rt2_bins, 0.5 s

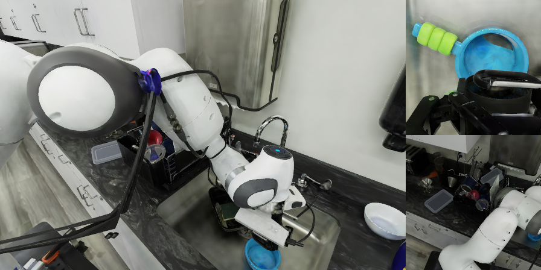R 498 -419 -37, -2 -6 -100, 15 99 -6, 76. Camera 71 -457 597, 73 46 -51, 52 -85 -2

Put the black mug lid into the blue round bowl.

0 126 127 92 128 128 128 151
